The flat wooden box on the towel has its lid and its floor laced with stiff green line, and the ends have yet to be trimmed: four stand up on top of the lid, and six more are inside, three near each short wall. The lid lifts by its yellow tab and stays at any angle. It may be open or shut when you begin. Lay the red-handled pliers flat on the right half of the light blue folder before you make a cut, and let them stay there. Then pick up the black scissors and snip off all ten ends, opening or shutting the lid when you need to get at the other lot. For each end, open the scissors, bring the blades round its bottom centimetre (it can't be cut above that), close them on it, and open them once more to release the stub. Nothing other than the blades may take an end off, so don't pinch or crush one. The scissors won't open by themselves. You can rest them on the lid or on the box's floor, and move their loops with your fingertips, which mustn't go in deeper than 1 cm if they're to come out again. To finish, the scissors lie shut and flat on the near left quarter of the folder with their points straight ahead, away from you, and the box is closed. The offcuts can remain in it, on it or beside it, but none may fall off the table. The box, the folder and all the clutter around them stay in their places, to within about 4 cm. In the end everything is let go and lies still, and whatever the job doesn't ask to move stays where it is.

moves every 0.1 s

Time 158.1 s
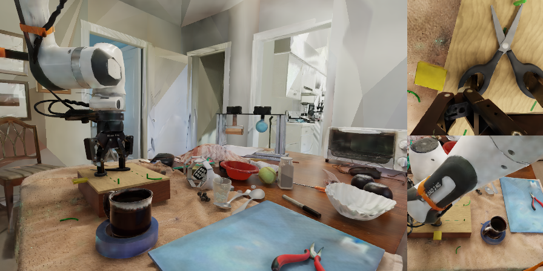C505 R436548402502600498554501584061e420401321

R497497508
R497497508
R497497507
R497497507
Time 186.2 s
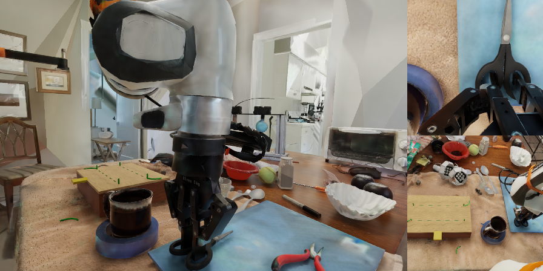C505 R498556327497600501568502426019e431401303

R505500497
R505500497
R505500497
R503500499
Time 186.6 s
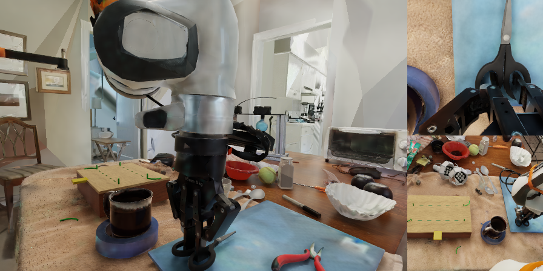C505 R499556326498600500568502426019e431401303

hold
hold
R499500502
hold
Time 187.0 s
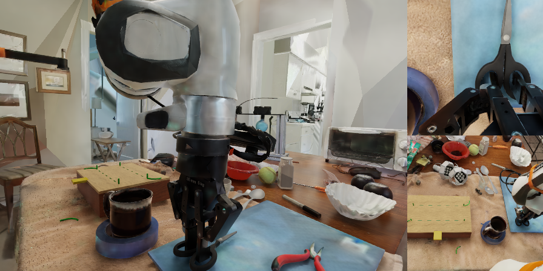C505 R500556326498600500568502426019e432401303

hold
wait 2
R498502499500501501490
R498505500
R498505500
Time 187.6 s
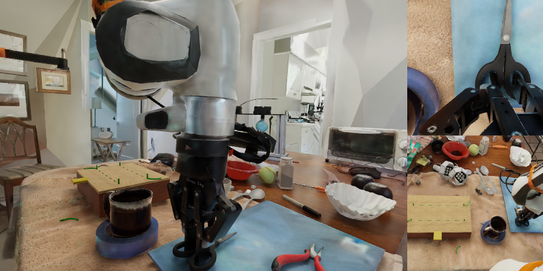C505 R499556326497600500567502426019e432401303

R498504500
R500502500
hold
hold
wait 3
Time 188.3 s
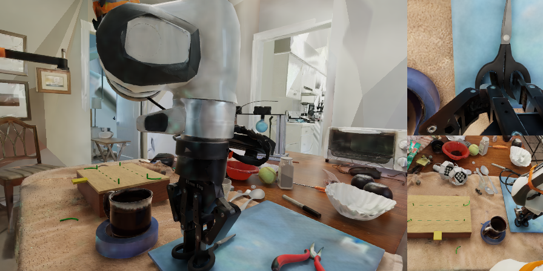C505 R499557326497600500567503426019e433402303

R500501500500500500514
hold
hold
R500500500500500500496
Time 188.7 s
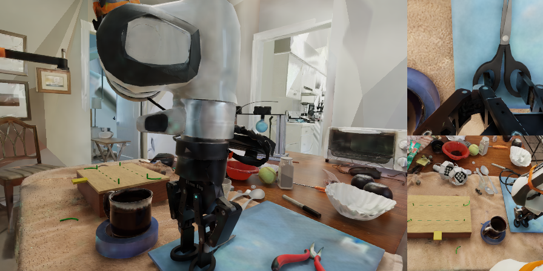C505 R499557326496600500567503426032e433402303

R500500500500500500489
R500500500500500500492
hold
hold
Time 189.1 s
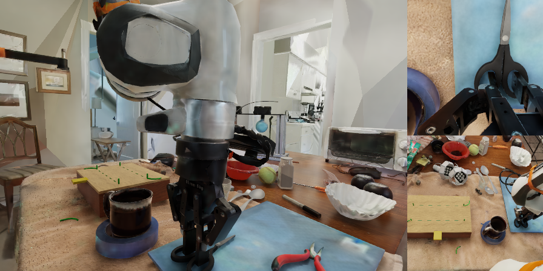C505 R499557326497600500567503426022e433402303

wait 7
R500493500
R500486500
R501473500
R500460499
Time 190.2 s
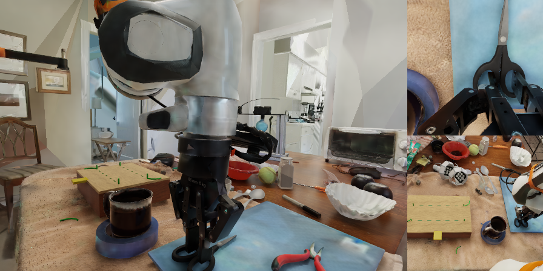C505 R500555326497600500567502425022e431401303

R498443500
R496431501
R494424502
R492422502
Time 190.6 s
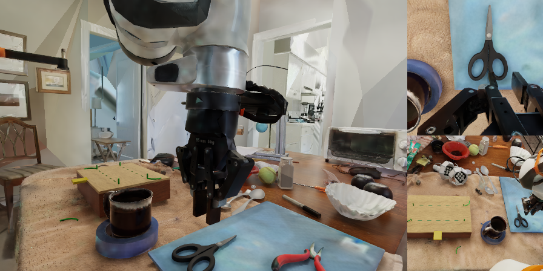C505 R503539325497600499566501425022e419397302

R490443503
R489464504502498501500
R488484505502498502500
R488495505502498503500
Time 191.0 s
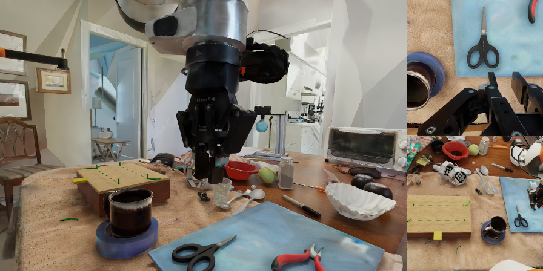C505 R503527325499600498566499425022e408396302

R488499505502498503500
R489499505502498503500
R491498504502498502500
R494498503
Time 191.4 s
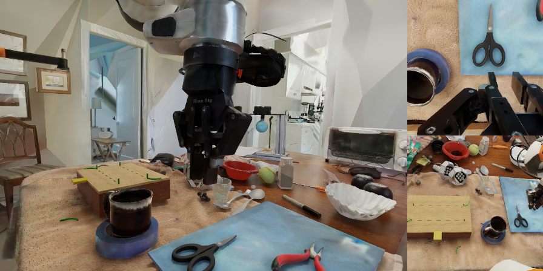C505 R501528326496600500567502425022e408396302

R496497501
R497497500
R498498499
hold
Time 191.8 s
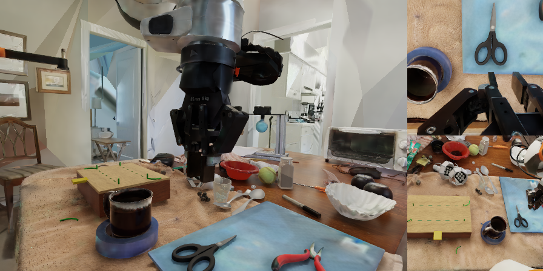C505 R500527326496600500567503426022e406396302

hold
hold
hold
hold
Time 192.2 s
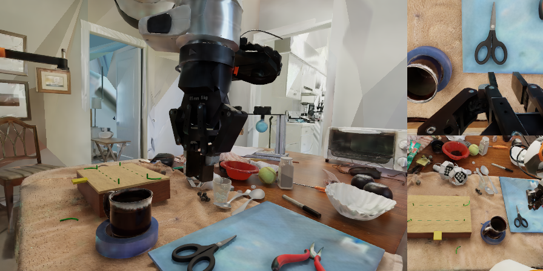C505 R500527326496600500567503426022e406396302

R501501500500500500540
R502501500500500500540
R502501500500500500540
R502501500500500500540
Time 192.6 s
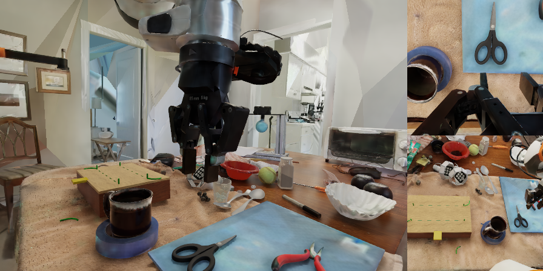C505 R500527326496600500567503426045e406396302

R502501500500500500540
R502501500500500500536
R502501500500500500527
R502501500500500500519
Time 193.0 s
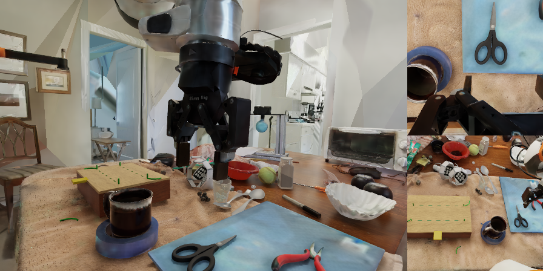C505 R500527326496600500567503426077e406396302

R502501500500500500511
R502501500
R502501500
R502500500
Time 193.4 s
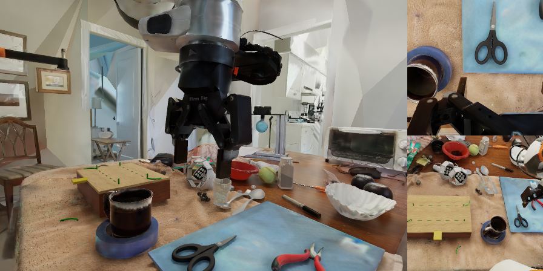C505 R500527326496600500567503426084e406396302

R502500500
R502500500
hold
hold
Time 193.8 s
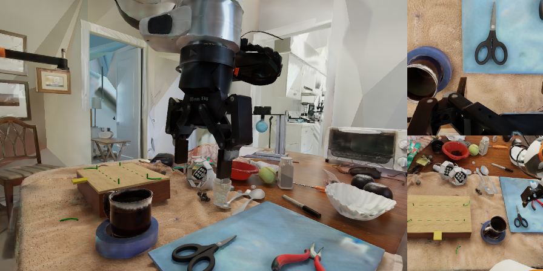C505 R500527326496600500567503426084e406396302

hold
hold
hold
hold
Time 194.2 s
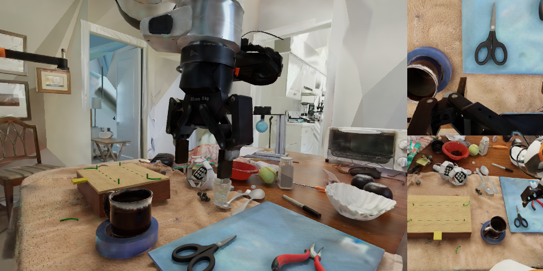C505 R500527326496600500567503426084e406396302

hold
hold
hold
hold
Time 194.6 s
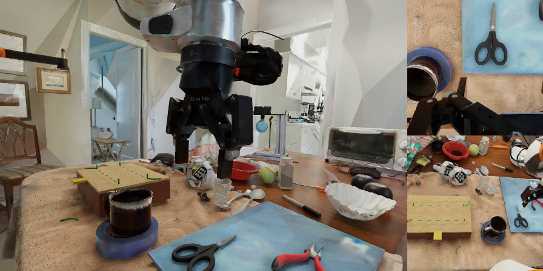C505 R500527326496600500567503426084e406396302

done
